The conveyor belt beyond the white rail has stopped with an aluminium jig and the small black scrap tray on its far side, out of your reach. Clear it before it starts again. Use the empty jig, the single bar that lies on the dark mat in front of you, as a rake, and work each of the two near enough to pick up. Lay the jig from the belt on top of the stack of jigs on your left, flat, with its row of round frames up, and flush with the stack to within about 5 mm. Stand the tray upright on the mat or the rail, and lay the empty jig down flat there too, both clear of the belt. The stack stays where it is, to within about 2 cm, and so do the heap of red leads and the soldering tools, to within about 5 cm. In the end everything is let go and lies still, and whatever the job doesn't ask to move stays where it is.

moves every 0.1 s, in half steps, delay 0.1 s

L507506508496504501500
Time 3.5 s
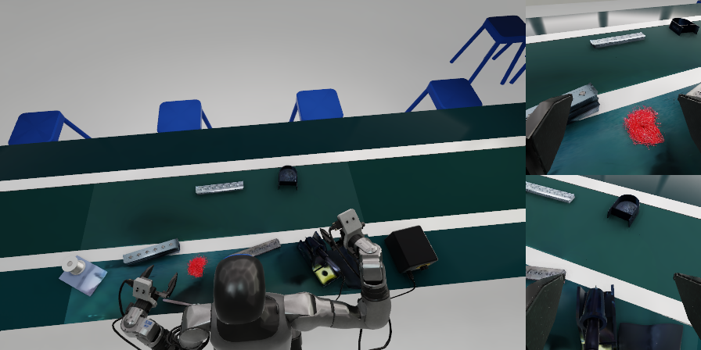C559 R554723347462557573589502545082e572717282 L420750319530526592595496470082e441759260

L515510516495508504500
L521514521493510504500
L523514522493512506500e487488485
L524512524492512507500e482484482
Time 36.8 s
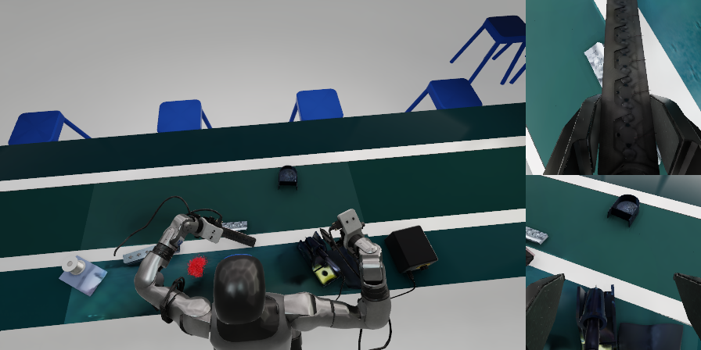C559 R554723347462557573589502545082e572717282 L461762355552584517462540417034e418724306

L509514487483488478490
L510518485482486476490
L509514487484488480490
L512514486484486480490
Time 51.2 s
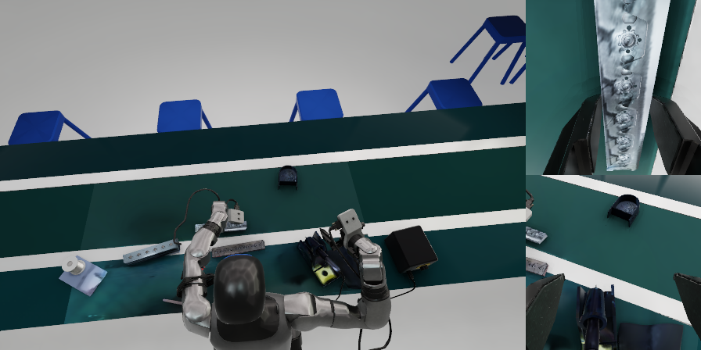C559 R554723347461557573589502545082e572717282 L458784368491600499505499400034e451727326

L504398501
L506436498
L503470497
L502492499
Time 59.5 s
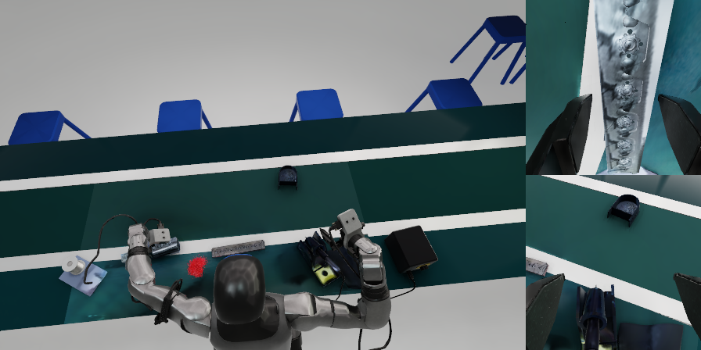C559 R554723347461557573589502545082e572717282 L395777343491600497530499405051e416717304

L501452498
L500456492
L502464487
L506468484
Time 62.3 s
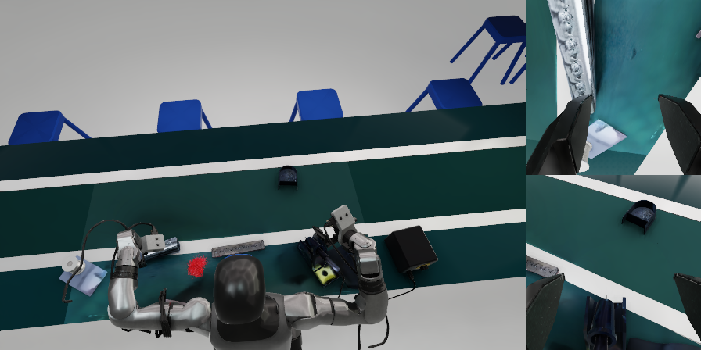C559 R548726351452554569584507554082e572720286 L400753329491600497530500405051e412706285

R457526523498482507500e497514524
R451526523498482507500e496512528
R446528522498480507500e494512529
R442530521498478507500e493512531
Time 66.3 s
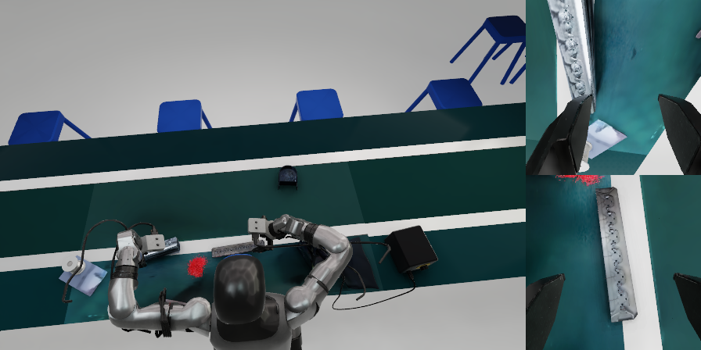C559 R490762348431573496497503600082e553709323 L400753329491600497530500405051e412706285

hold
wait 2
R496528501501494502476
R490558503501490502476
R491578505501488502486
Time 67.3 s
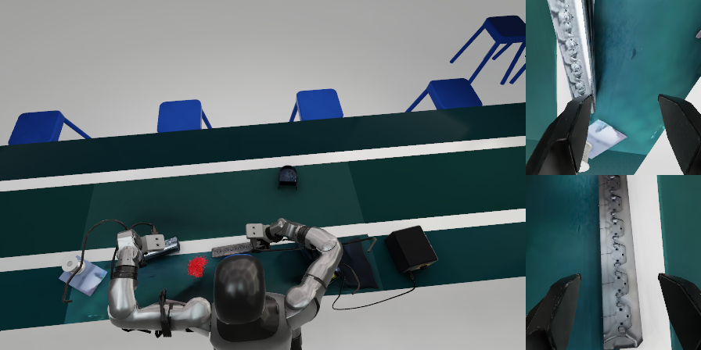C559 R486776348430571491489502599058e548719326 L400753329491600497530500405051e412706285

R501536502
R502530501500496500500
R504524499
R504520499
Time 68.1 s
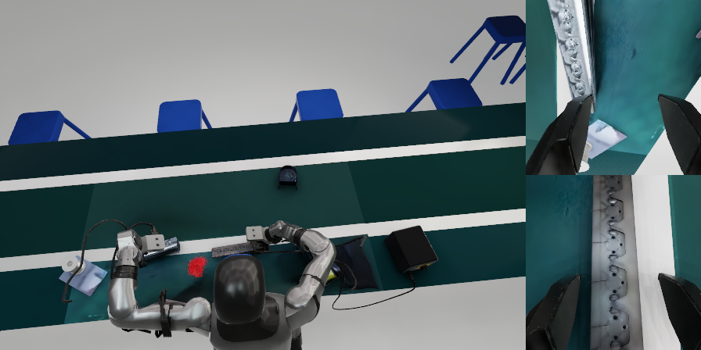C559 R486784349430571489486501599058e544726327 L400753329491600497530500405051e412706285

R505514496
R505508494
R505506494
R505506494
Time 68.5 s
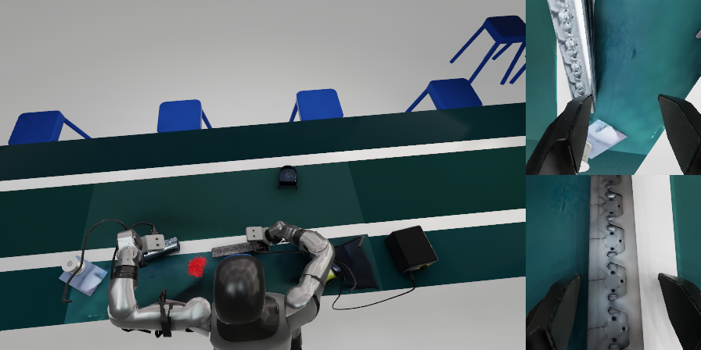C559 R486786350430571490486500599058e544727327 L400753329491600497530500405051e412706285

R505506494
R503504497
R501504498
hold
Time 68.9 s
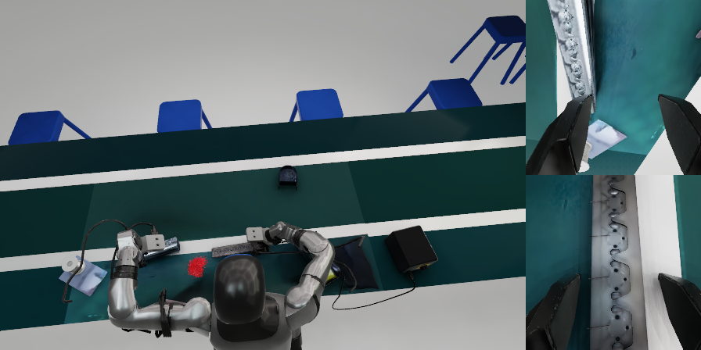C559 R486786349430571489486501599058e544727327 L400753329491600497530500405051e412706285

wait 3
R500504500
R502504499
R502504499
R501504498
R501504498
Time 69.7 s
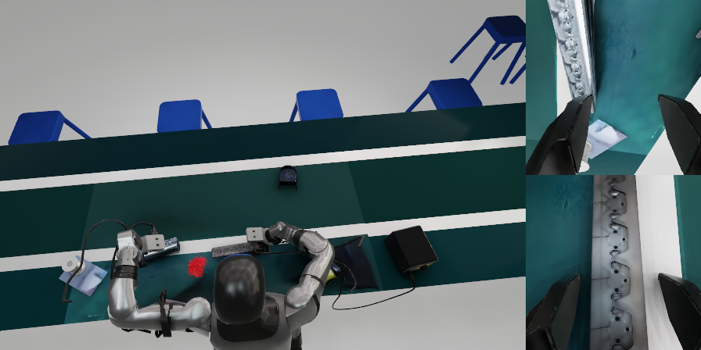C559 R486786349430570489485501599058e544727327 L400753329491600497530500405051e412706285

R501504498
R502504499
R502504499
hold
R501504498499500498460
R501504498499500498460
R503504497498500499460
R502502499499500498465
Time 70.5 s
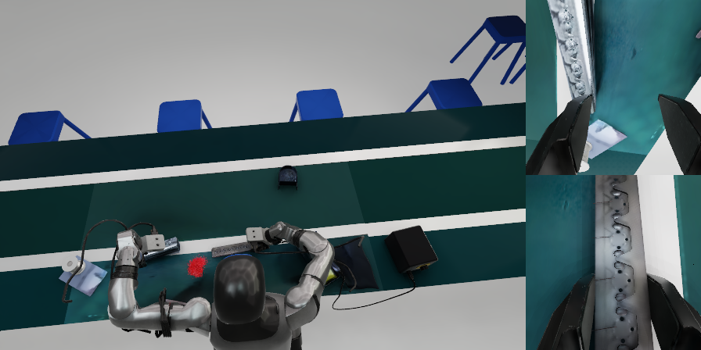C559 R486786349430570489485501599035e544727327 L400753329491600497530500405051e412706285

R502502499499500498465
R501502498499500498465
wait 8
R502476499
R502448499
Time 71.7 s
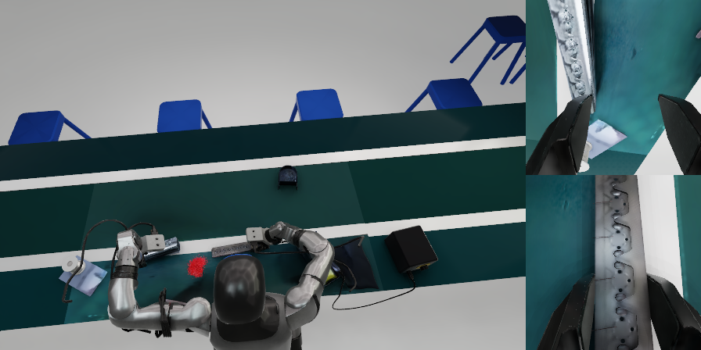C559 R486786349430571489485501599035e544726327 L400753329491600497530500405051e412706285

R501438504
R488434510504498507490
R482440516511496507490
R485442527516496506490
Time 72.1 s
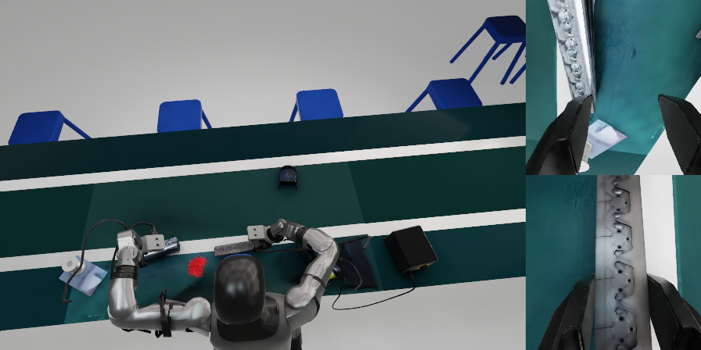C559 R489781349434575488485503599035e546721327 L400753329491600497530500405051e412706285

R492440544526496503490
R494438556532492501490
R498438565537492497490
R499436567539492497490
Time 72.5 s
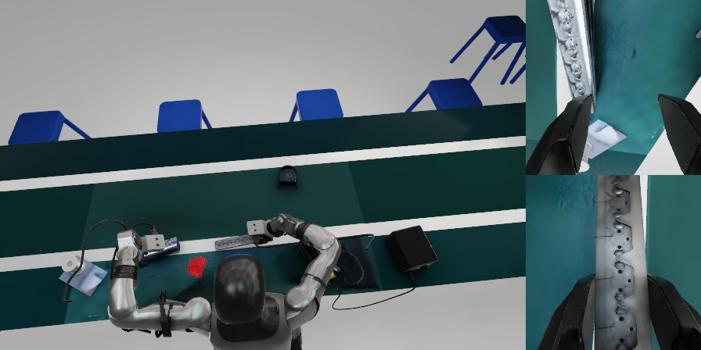C559 R490775354438578495483493598035e547717327 L400753329491600497530500405051e412706285

R502436568539492497490
R503436568539492497490
R503438566540490494490
R503436568543490489490
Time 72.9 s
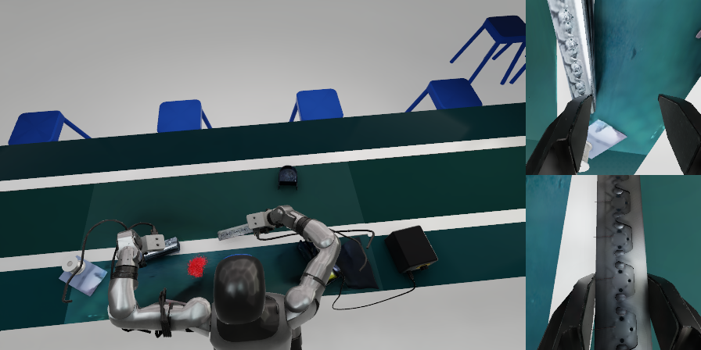C559 R492769364443582507477476594035e546712328 L400753329491600497530500405051e412706285

R508438569546490486490
R510442568545492484490
R510444568545492484490
R508440571545492484490
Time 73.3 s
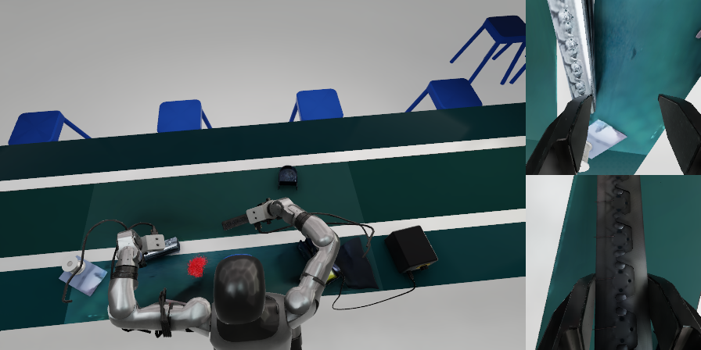C559 R495763374452585523469459586035e544708329 L400753329491600497530500405051e412706285

R509440566544492481490
R510440562542490479490
R514440561541492477490
R514440561541492477490
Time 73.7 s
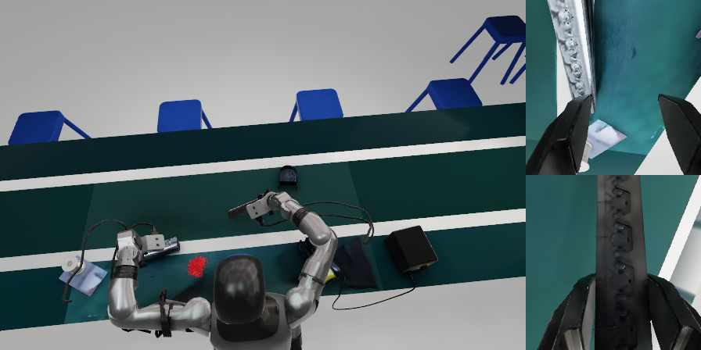C559 R499757383463584539458448574035e542705329 L400753329491600497530500405051e412706285

R514438561543492477490
R514438561543492477490
R517442558541492475490
R518442553540492473490
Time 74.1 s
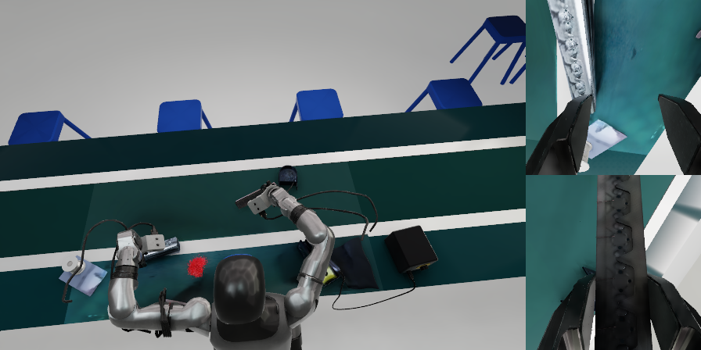C559 R503752392474580554446442561035e540703330 L400753329491600497530500405051e412706285

R519444551538492472490
R519442551539492470490
R519442551539492470490
R521442550539494470490
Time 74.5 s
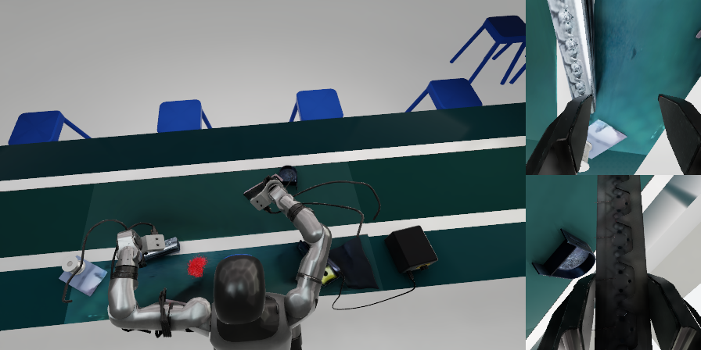C559 R507748399486574566432444548035e537702330 L400753329491600497530500405051e412706285

R522446548535494469490
R526448545533494465490
R527450542531494464490
R527450540531494464490
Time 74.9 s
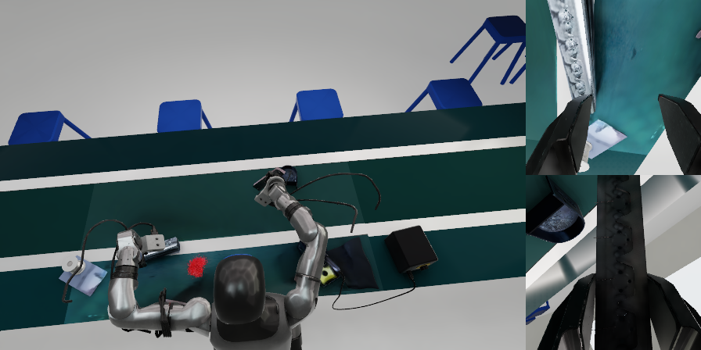C559 R511745405497565576420453537035e534702331 L400753329491600497530500405051e412706285

R528448540533494463490
R529446541533494463490
R530456537530494462490
R531464533526494461490
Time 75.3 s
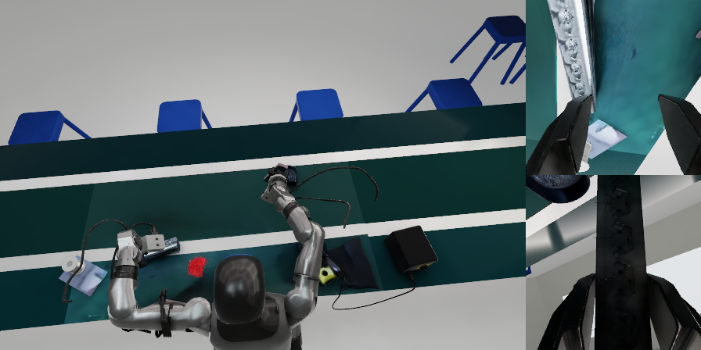C559 R516743409507554584409468528035e532703332 L400753329491600497530500405051e412706285

R526470524519498473490
R525474520518498476490
R521472521518498476490
R523474520517496474490
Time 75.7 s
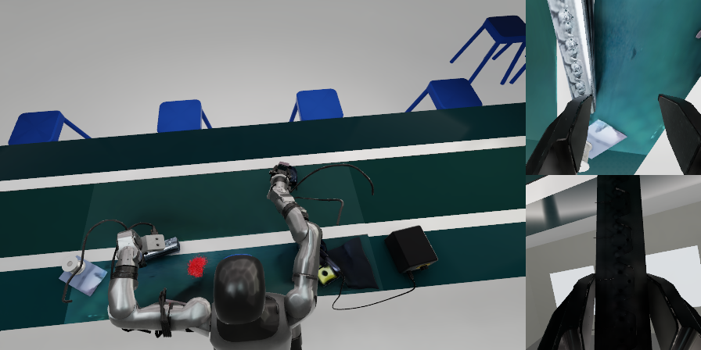C559 R519743412512546588404482523035e531704332 L400753329491600497530500405051e412706285

R516470518514498483490
R518468518514500485490
R516470518516498483490
R518470518517498480490
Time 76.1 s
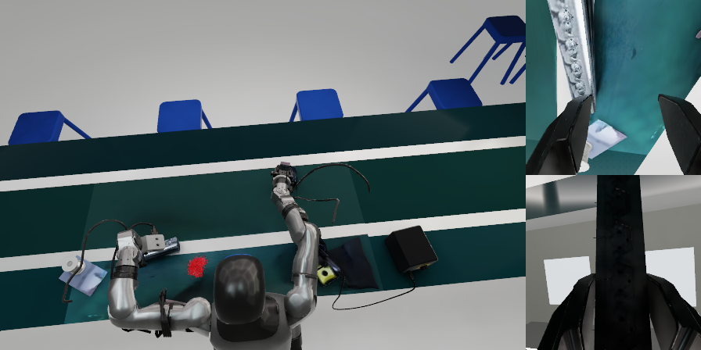C559 R522744413515542589402492520035e530706333 L400753329491600497530500405051e412706285

R520468519517498478490
R515466516514500485490
R510466514512500490490
R508464512512500497490
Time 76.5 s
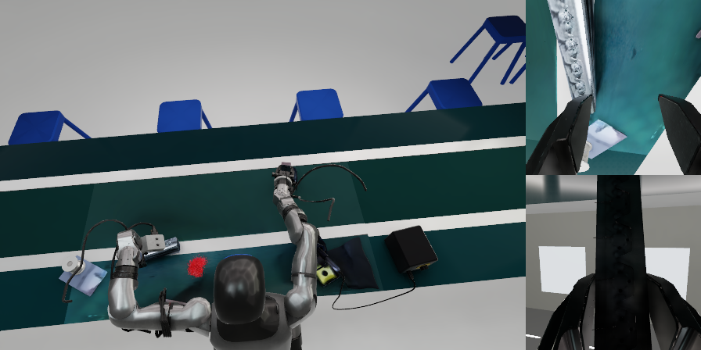C559 R523745414518538591402501519035e529708333 L400753329491600497530500405051e412706285

R508464512510500497490
R505464511510500499490
R507464510510502497490
R505470509508502498490
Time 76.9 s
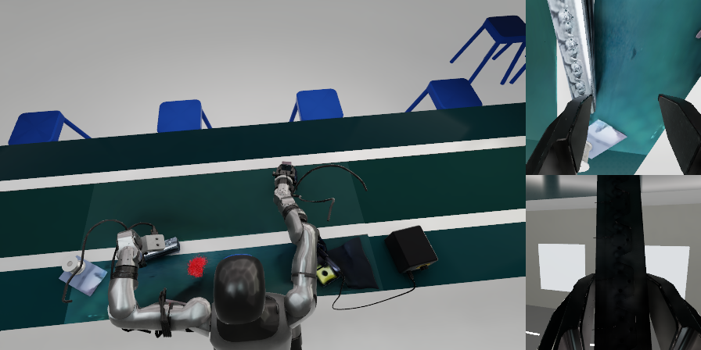C559 R524744415518536592402501518035e529708333 L400753329491600497530500405051e412706285

R502478508506500498490
R501488504
R498496501
hold
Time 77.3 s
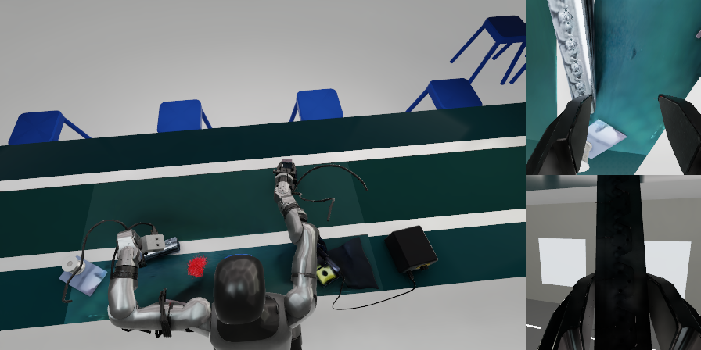C559 R525741416518533593402502519035e529708333 L400753329491600497530500405051e412706285

hold
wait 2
R499530498502500501490
R499560496504500501490
R499560496
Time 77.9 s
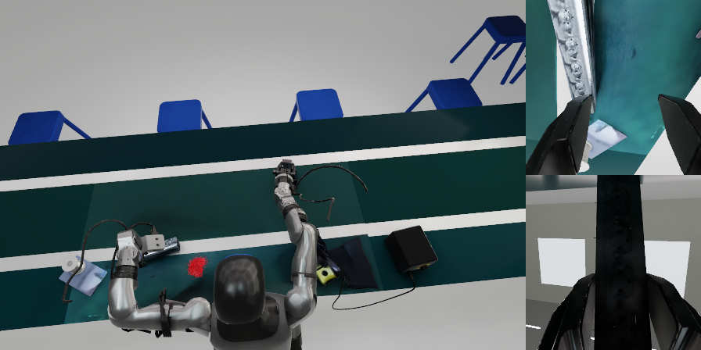C559 R524744416518533593402501519035e529709333 L400753329491600497530500405051e412706285

R502534491
R500516487506502500490
R496512457500502500490
R489508434494500500490
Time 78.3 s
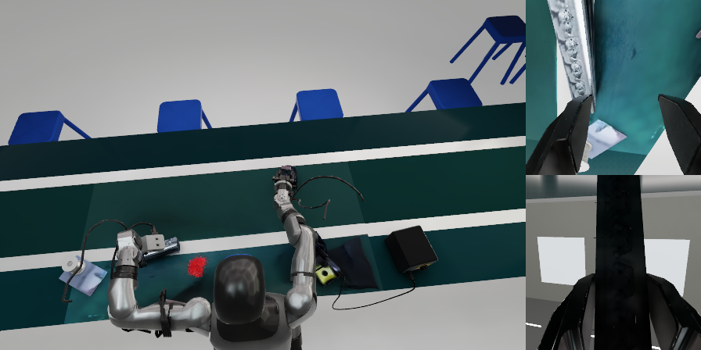C559 R524750414518531593402501518035e529713333 L400753329491600497530500405051e412706285

R488506416490500501490
R479512437492498502490e531476493
R479514435492498502490e529484491
R478514427488498503490
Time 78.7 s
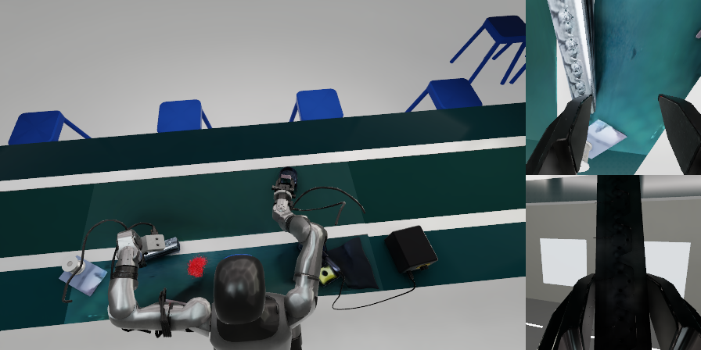C559 R523749403519533593402502520035e534705332 L400753329491600497530500405051e412706285

R474512412487498504490
R477514436488496503490
R479514435490496501490
R480512427490498501490
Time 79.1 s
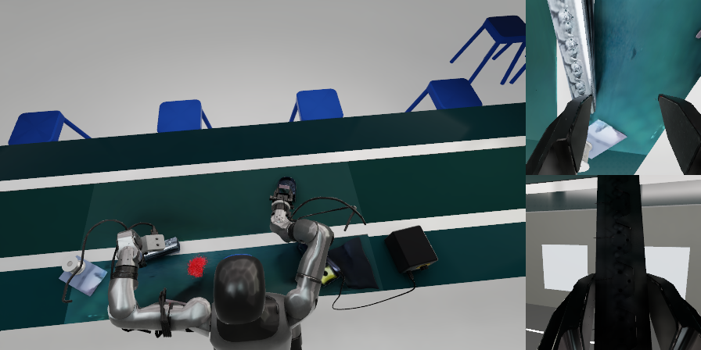C559 R521748392519537591402501520035e538701330 L400753329491600497530500405051e412706285

R478510411486498502490
R483512434488498503490e515502495
R484514432488498501490e515506495
R480512425488498503490
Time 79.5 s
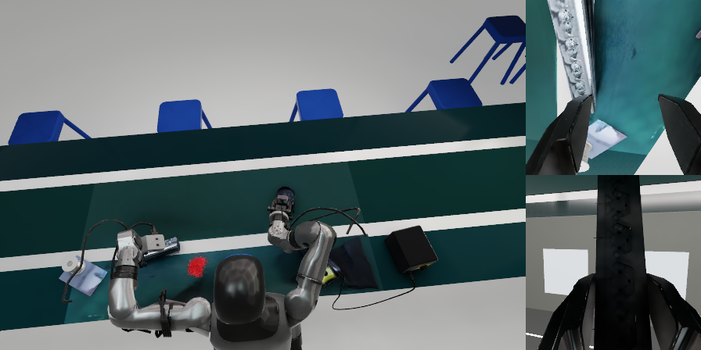C559 R519748381520540590402502521035e539699329 L400753329491600497530500405051e412706285

R470510413487494504490
R476510434488494503490
R485504465496496501490
R493496490502496499490
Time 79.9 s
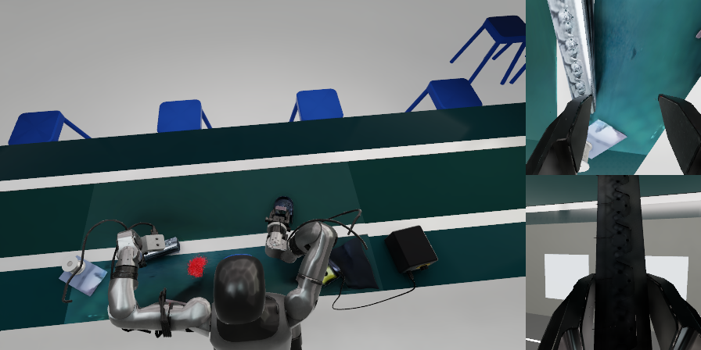C559 R517747370519543588402501520035e540698329 L400753329491600497530500405051e412706285

R494460495
R494426493
R497450488491498498490
R489496484487496498490
